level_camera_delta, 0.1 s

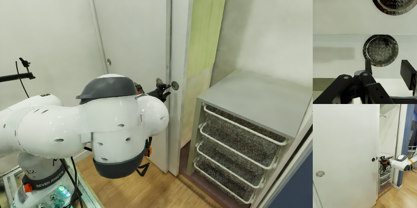R 64 470 856, 71 0 70, 0 -100 0, 44. Camera 511, -1 56 83, 100 2 0

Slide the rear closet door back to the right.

R508500507500500500459
